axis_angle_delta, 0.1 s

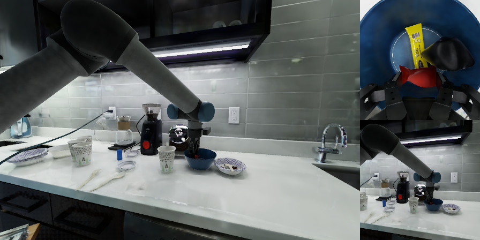R 717 209 49, 1 0 -100, -82 -57 -1, 54. Camera 307 -313 310, 52 85 -10, 85 -52 0

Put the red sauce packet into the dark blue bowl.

position: -0.2 0.1 -0.8; rotation: -0.23 0.97 0.03 0.6; gripper: 7.0
